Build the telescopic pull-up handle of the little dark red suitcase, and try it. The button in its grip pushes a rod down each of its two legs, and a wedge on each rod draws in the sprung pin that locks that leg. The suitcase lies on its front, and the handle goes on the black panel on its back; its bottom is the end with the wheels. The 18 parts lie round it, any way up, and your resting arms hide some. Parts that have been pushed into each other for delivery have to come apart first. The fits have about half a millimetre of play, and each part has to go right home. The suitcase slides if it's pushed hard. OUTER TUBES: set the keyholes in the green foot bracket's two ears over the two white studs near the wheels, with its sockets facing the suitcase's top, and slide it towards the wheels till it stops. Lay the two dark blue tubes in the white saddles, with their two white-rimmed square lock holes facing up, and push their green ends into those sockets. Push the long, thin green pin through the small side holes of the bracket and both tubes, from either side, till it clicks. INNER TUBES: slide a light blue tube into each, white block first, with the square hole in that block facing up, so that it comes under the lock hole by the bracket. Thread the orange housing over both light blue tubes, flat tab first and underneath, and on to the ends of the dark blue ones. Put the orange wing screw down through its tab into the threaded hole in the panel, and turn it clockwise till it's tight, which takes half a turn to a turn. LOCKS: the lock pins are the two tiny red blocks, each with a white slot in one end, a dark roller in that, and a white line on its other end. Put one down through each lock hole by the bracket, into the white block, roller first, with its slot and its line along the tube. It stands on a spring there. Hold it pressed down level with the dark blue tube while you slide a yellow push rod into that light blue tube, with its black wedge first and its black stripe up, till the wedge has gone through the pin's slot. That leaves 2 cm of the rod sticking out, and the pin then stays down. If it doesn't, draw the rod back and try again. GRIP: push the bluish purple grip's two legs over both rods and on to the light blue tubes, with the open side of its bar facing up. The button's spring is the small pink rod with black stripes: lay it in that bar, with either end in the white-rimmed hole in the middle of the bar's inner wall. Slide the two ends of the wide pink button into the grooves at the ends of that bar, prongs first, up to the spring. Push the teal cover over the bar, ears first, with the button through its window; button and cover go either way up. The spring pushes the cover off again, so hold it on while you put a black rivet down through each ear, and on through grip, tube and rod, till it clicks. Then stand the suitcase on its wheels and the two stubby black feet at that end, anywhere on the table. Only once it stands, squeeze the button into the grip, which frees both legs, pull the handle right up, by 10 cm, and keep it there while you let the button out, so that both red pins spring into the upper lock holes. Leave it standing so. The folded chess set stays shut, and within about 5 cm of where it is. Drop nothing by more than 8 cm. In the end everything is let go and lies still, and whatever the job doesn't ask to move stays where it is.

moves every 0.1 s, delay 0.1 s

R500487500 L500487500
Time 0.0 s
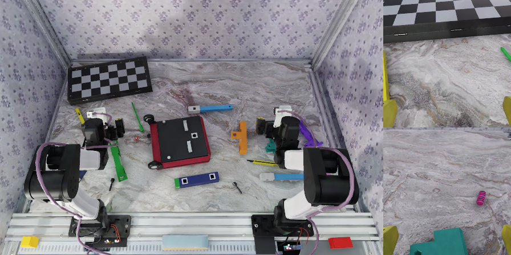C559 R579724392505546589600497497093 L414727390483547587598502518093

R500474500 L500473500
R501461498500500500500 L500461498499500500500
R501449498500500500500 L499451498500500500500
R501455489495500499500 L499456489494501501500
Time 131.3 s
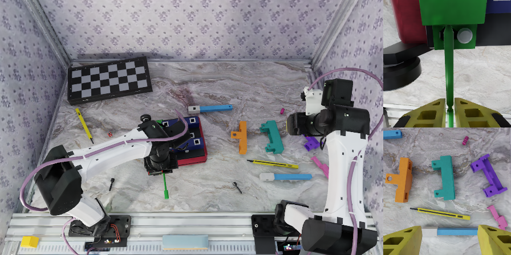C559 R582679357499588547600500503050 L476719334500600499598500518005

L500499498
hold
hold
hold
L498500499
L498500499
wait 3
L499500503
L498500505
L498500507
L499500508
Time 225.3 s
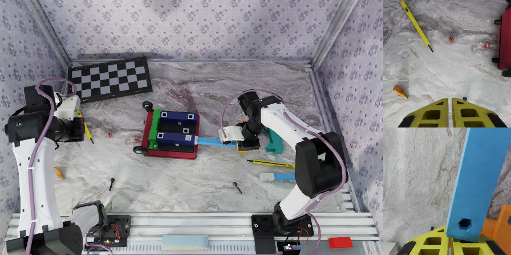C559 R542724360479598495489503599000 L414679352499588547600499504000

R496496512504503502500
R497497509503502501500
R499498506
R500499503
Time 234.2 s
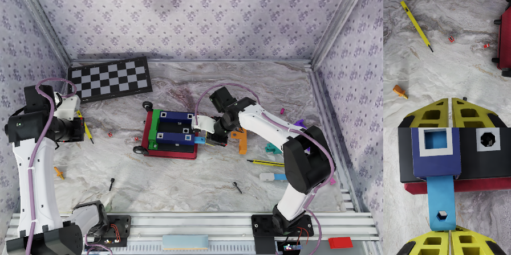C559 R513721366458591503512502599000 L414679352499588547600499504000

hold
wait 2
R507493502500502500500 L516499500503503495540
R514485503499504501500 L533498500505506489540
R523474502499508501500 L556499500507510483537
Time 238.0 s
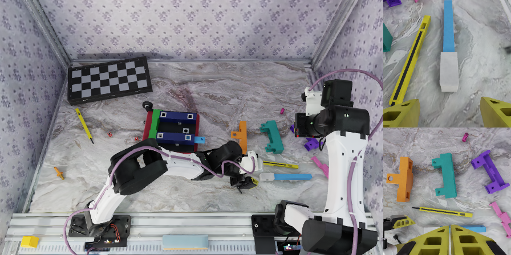C559 R582679356499589546600502500000 L558731338584554502504499400051

L506495498501502497500
L503498498
hold
hold
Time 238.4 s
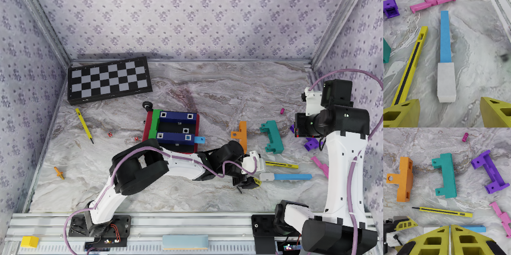C559 R582679356499589546600502500000 L560729337586551501501500400051

hold
hold
L506510502
L513520503500499501500
L515523502
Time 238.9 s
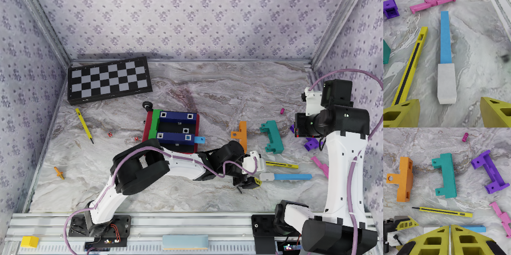C559 R582679356499589546600502500000 L562731338586550501501500400051

L512522501
L510515501
L512510504
L508505505
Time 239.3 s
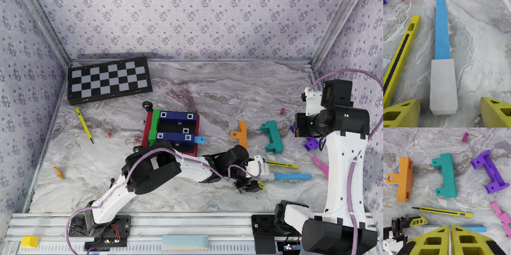C559 R582679356499589546600502500000 L565738337585552499499499400051

L504503504
L500501504
L500500504
L500500504
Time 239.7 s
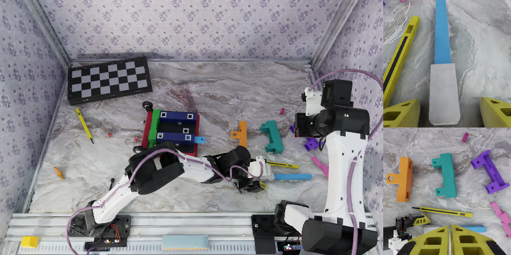C559 R582679356499589546600502500000 L567739337586551499499500400051

L500500504
L500501503
L500500503
hold
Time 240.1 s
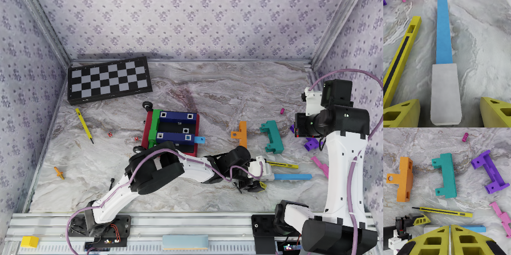C559 R582679356499589546600502500000 L567739337586551500500500400051

hold
L500500500499500501460
L499500500499500501460
L499501500500500501477
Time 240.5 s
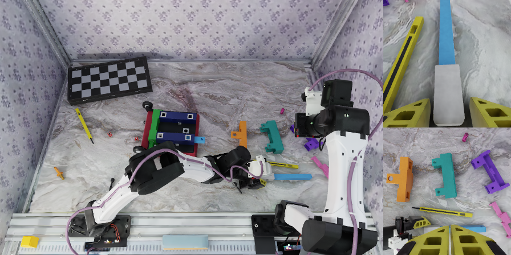C559 R582679356499589546600502500000 L567739338586551501501500400027

L498502499500500501489
L498502499500501501489
L498502499499501501489
L498502499
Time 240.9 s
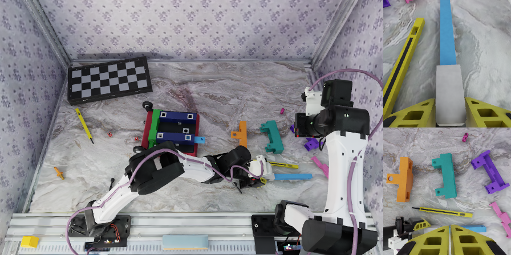C559 R582679356499589546600502500000 L567738338586551501501500400022

L498502500
L499502500
L499502500
L499502499
hold
hold
hold
L499502499
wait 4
L497486499
R501500500 L494471500498500501490
R489496512504491500540 L479458497492502504490
R478492523507482501540 L465446493486503506490
R463488536512470502528 L447436496478502507490
R451484545516460502500 L435432498472499507490
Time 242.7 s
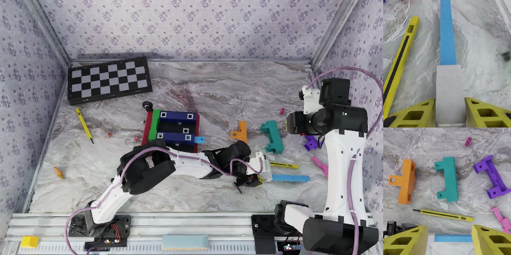C559 R580680360495588547600502506040 L561731336582557494499491400022

R443480547520454502500 L428435504468495507490
R439476546523451503500 L427440506466492508490
R437476540525449503500 L428446510466488508490
R436476536526448503500 L429449514467484508490
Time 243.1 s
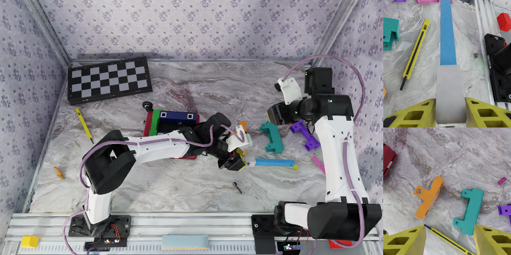C559 R565680372473582550589502546042 L542710342580558485508464407022

R434478529527447503500 L431449519470480507490
R433479524527447504500 L433446524472477505490
R432481517528447505500 L433444527476473503490
R432483512528447506500 L432445528479470502490
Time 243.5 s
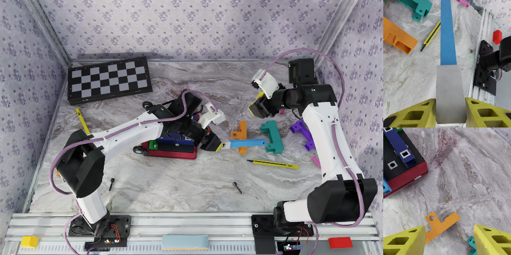C559 R547679381447572544558492581042 L520698352579560487533441426022

R433484505529448508500 L431452524482469502490
R434485500529448510500 L433458522484468502490
R436486494529449513500 L440468515487470501490
R438486490529449515500 L446474511490472501490
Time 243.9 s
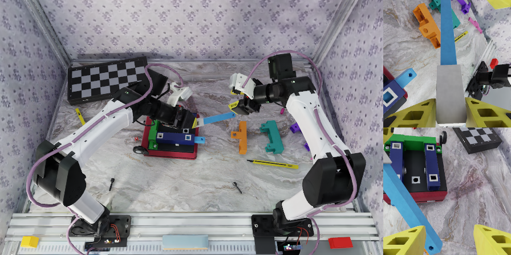C559 R529681383426562527515476596042 L499686363579562503556431454022

R444487485527453516500 L457482506494477501490
R449486483525457517500 L465490503496481502490
R456487482520465516500 L478497499498488502490
R462489483516471515500 L486501497499493502490
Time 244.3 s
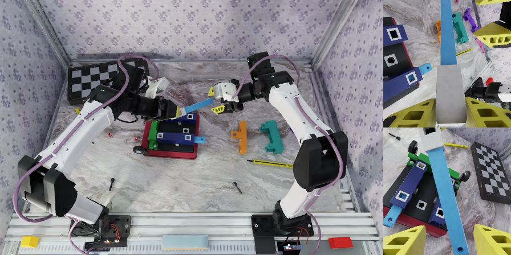C559 R513682381414550504479456587042 L487680367577562515564428472022

R469491485510481512500 L491501497500496501490
R473492489507487509500 L493499498501497501490
R481491493504492507500 L493498498502497501490
R488494494501494506500 L493498498502497501490
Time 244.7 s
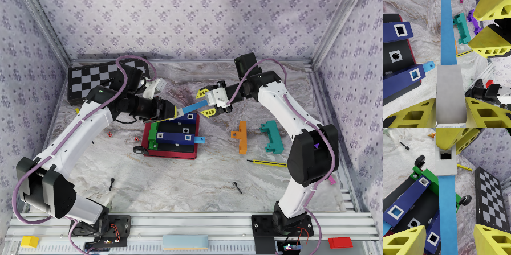C559 R503682378410544494468444576042 L486681367575564516566428476022

R493496495499496505500 L494498498502498500490
R495497494497496504500 L496497499
R496498493496496504500 L499498501
R496498492496496504500
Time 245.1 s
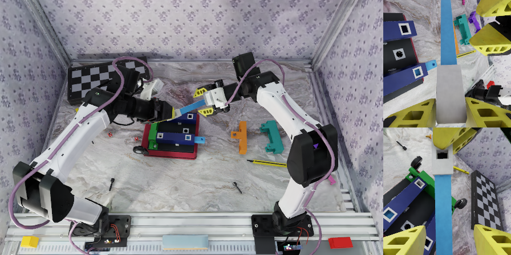C559 R503681379409542495468441575042 L484680366575564518566429476022

R496499493496497503500
R497501495497498502500
R498502496497498500500
R500502498
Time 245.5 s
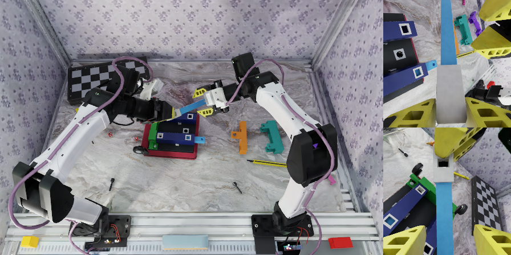C559 R502680377408539491468442575042 L484680366575564518566429476022

R500502499
R501498499
R501496499
R500496500
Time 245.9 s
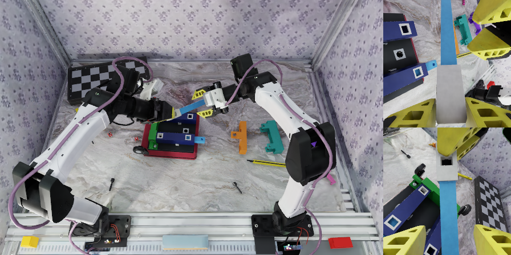C559 R502682377409540490467444576042 L484680366575564518566429476022

R500495501
R500495501
R500497501
hold
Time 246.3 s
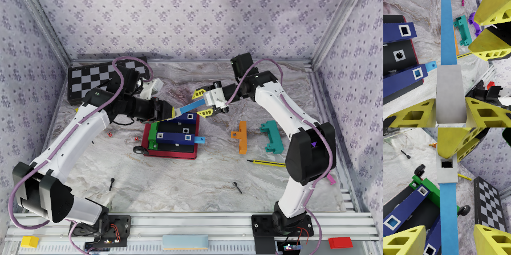C559 R501681377409540490467444576042 L484680366575563519566429476022

hold
hold
R490503499501500500500
R479507497502499501500
R475509497
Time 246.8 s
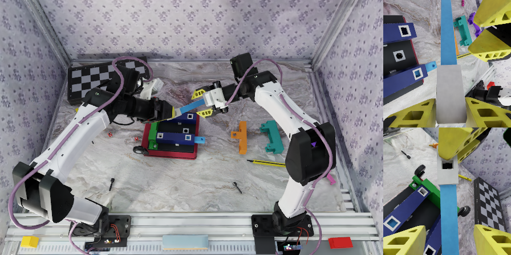C559 R499680376409539488466442574042 L484680366575563519566429476022

R478513500
R483514505500503499500
R485515507500504498500
R490515507499504498500
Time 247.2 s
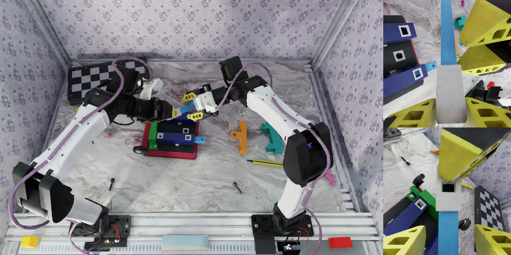C559 R493681374408538487465441573042 L484680366575563519566429476022

R494516507498504498500
R499516508498504498500
R500515508498504498500
R500515508498504497500
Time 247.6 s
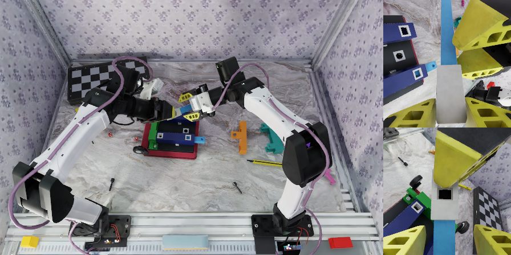C559 R491681374408537487465440572042 L484680366575563519566429476022

R501515507498503497500
R501513506498503498500
R501508504
R501502503
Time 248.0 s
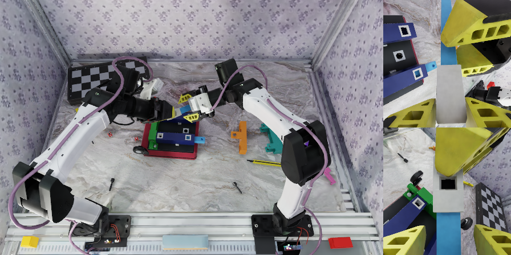C559 R491685375409539488466442574043 L484680366575563519566429476022

R500498502
R501498501
hold
hold
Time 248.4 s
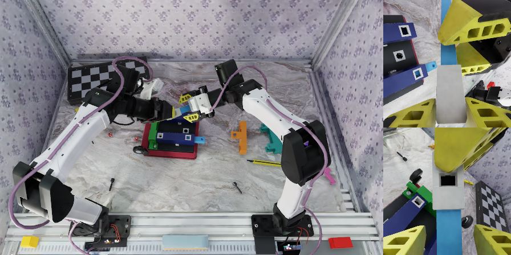C559 R490685375409539489466442575043 L484680366575564519566429476022

hold
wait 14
R500499499500500500465
R500499499500500500465
R500499500500500500483
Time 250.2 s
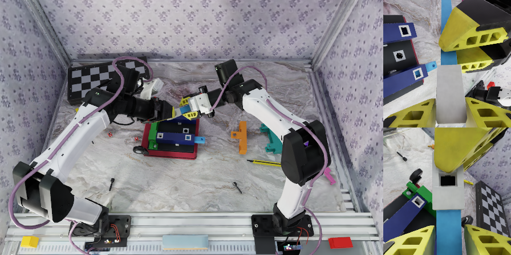C559 R491685375409539489466443575019 L484680366575563519566429476022

R500498500501500500490
R500498500501500500490
R500498500501500500490
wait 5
L500500499500500500521
L500500499500500500521
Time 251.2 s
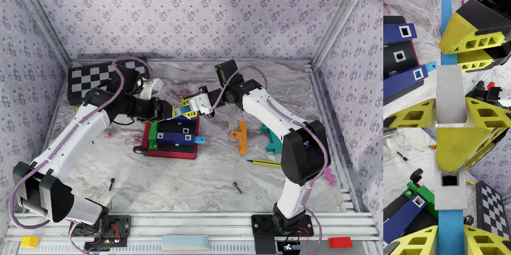C559 R491685375409540489466443575019 L484680366575563519566429476026

L500500499500500500515
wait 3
L491494497
L484487495
L477482493
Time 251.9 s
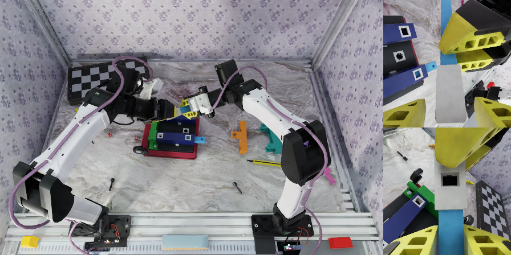C559 R491686375409540489466443575019 L484680366575563519566429476041

L474476491
L479473489
L482475487
L489482487
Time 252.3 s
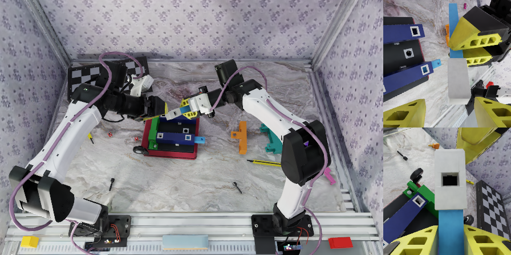C559 R491686375409540489466443575019 L477676367575564520566429478041

L493487489
L496489491
L497489493
L497488494
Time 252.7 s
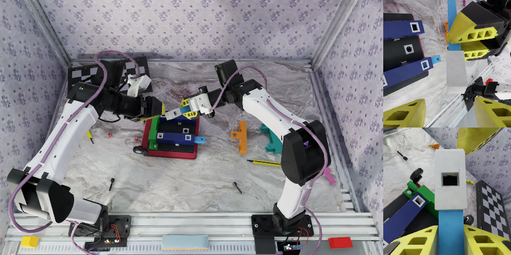C559 R491686375409540489466443575019 L475675365575564518566429478041

L497488495
L497489496
L498493497
L499498498
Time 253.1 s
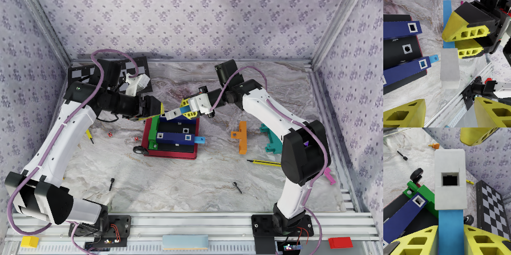C559 R491686375409540489466443575019 L475672364575563519566429476041

hold
hold
hold
hold
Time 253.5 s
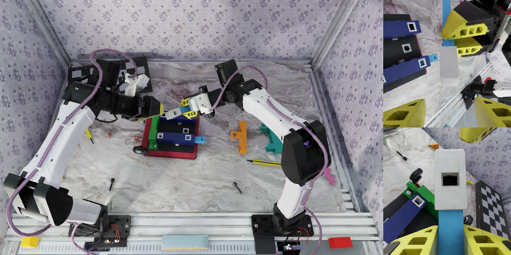C559 R491685375409540489466442574019 L475672363575563519566429476041

hold
R515501504496506495490 L483503498503495506500
R530502509493512490490 L466505495507491512500
R549507514488521482490 L441509490510485521500
R563513518484527477490 L424517486511482528500
R570525516479532473490 L413526484508480534500
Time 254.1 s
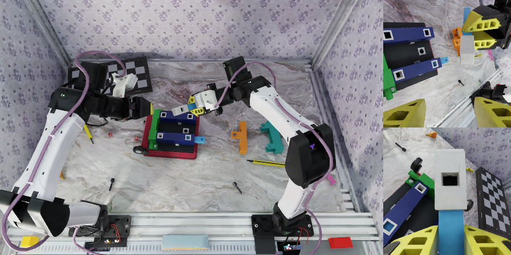C559 R500684379412548499471448580019 L464669362567567532574437475041

R573536514475534471490 L408531484504480537500
R567553510472534470490 L410532484500482538500
R561563508470533470490 L412531483496484538500
R540570504472527474490 L424528483493487535500
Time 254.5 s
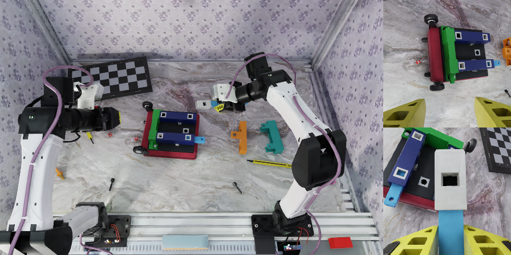C559 R522692385432572515491472596019 L434673357531580552595469491041

R524578502472521479490 L433525484492489531500
R509576501475515485490 L447522486492492525500
R500570498478511489490 L457519488492494520500
R492555495484507493490 L472515491493496514500
